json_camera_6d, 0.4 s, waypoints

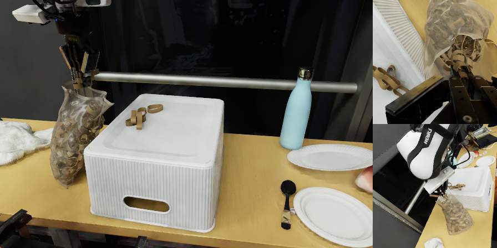R -256 -108 644, 1 90 44, -77 -28 58, 11. Camera 443, 1 -89 -45
{"arm": {"position": [-0.256, -0.108, 0.644], "rotation": [-0.643, 0.345, -0.684, -0.766, -0.279, 0.579], "gripper": 0.011}}

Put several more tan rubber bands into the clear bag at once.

{"arm": {"position": [-0.270, -0.072, 0.651], "rotation": [-0.711, 0.308, -0.632, -0.703, -0.325, 0.633], "gripper": 0.000}}
